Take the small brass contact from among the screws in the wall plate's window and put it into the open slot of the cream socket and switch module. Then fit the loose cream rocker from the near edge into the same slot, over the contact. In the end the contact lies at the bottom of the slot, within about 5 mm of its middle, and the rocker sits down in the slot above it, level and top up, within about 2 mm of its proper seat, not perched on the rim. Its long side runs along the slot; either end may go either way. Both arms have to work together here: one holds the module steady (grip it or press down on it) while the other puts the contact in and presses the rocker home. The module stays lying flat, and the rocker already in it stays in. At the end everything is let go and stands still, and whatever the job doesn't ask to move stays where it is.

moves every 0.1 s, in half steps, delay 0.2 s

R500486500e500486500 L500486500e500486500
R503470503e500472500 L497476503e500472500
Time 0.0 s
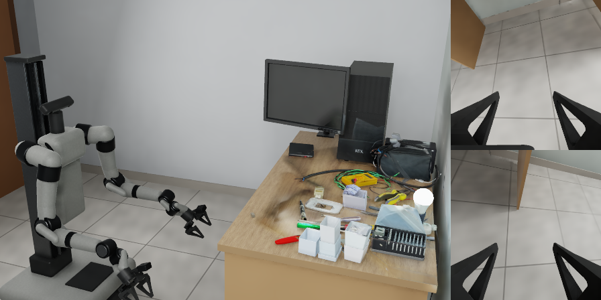C521 R423800634564565459463479410089e319748690 L477801768575565486464523410089e363749801

R503460503e500460500 L497466503e498462501
R502456504e500456500 L498460501e500456500
R501456502e500456500 L498458501e500456500
R501456502e500456500 L499458503e500456500
R502456504e500456500 L499458503e500456500
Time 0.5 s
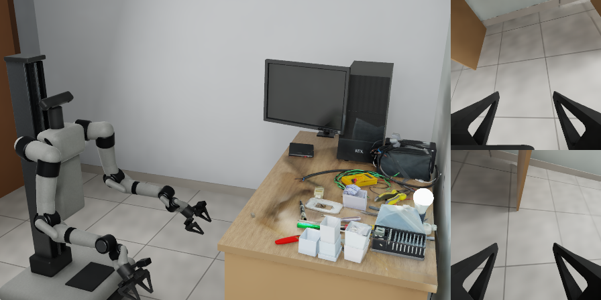C521 R423794634564565459463479410089e319743690 L477795768575565486464523410089e363743801

R501456502e500456500 L498458501e500456500
R501456502e500456500 L498458501e500456500
R501456502e500456500 L499458503e500456500
R503456501e500456500 L499458503e500456500
R503456501e502456499 L499458503e500456500
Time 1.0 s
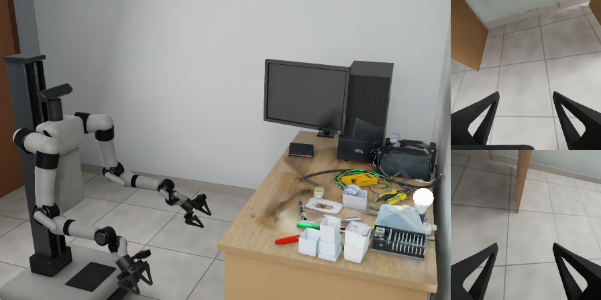C521 R423785634564565459463479410089e319734690 L477787768575565486464523410089e363735801

R501456502e500456500 L499458503e500456500
R502456504e500456500 L498458501e500456500
R501456502e500456500 L498458501e500456500
R501456502e500456500 L499458503e500456500
R501456502e500456500 L501456502e500456500
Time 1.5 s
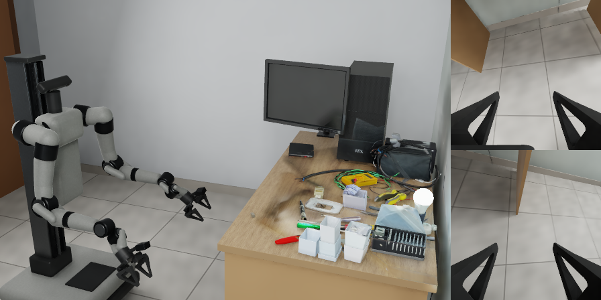C521 R423776634564565459463479410089e319725690 L477778768575565486464523410089e363726801

R501456502e500456500 L500456500e500456500
R501456502e500456500 L498458501e500456500
R501456502e500454500 L498458501e500456500
R501456502e500454500 L499458503e500456500
R501456502e500456500 L499458503e500456500
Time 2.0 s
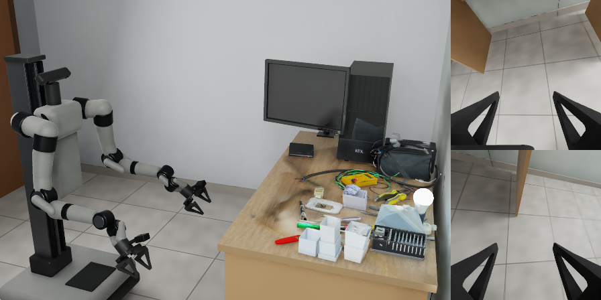C521 R423768634564565459463479410089e319717690 L477769768575565486464523410089e363717801

R501456502e500456500 L498458501e500456500
R501456502e500456500 L498458501e500456500
R501456502e500456500 L499458503e500456500
R501456502e500456500 L499458503e500456500
R500456500e500456500 L498458501e500456500
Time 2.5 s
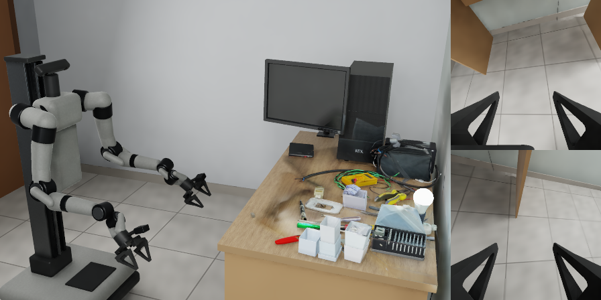C521 R423759634564565459463479410089e319708690 L477761768575565486464523410089e363708801

R500456500e500456500 L500456500e500456500
R500456500e500456500 L500456500e500456500
R500456500e500456500 L500456500e500456500
R500456500e500454500 L499458503e500456500
R500454500e500454500 L499458503e500456500
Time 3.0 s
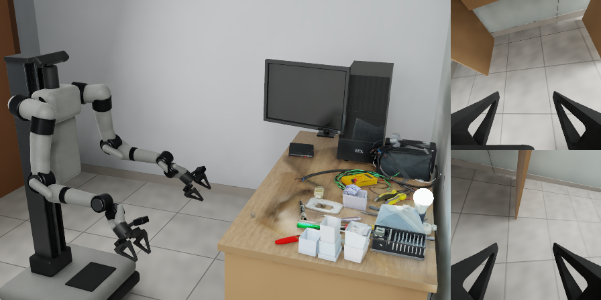C521 R423750634564565459463479410089e319699690 L477752768575565486464523410089e363700801

R500454500e500456500 L498458501e500456500
R500456500e500456500 L500456500e500456500
R500456500e500456500 L500456500e500456500
R500456500e500456500 L500456500e500456500
R500456500e500456500 L499458503e500456500
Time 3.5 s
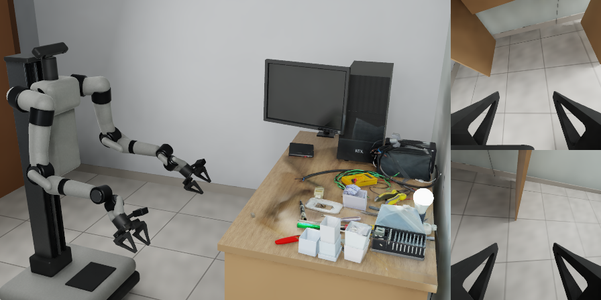C521 R423741634564565459463479410089e319690690 L477743768575565486464523410089e363691801

R500458500e500456500 L499458503e500456500
R500458500e500456500 L498458501e500454500
R500456500e500456500 L500456500e500454500
R500454500e500456500 L500456500e500454500
R500454500e500456500 L500456500e500456500
